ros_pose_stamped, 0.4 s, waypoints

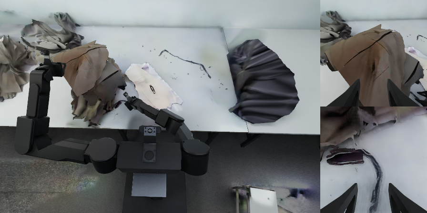R 514 224 39, 47 59 -66, 79 -62 0, 44. L 474 514 499, 88 -4 -46, -5 -100 0, 38. Camera -175 -47 1194, 50 1 -87, 2 -100 0
right_pose: {position: {x: 0.5137, y: 0.2243, z: 0.0388}, orientation: {x: -0.819, y: -0.397, z: -0.372, w: 0.180}}
right_gripper: {position: 0.0437}
left_pose: {position: {x: 0.4739, y: 0.5137, z: 0.4991}, orientation: {x: 0.855, y: -0.020, z: 0.518, w: 0.013}}
left_gripper: {position: 0.0383}

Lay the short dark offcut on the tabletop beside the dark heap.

right_pose: {position: {x: 0.5179, y: 0.2262, z: 0.0100}, orientation: {x: -0.825, y: -0.391, z: -0.369, w: 0.175}}
right_gripper: {position: 0.0441}
left_gripper: {position: 0.0404}
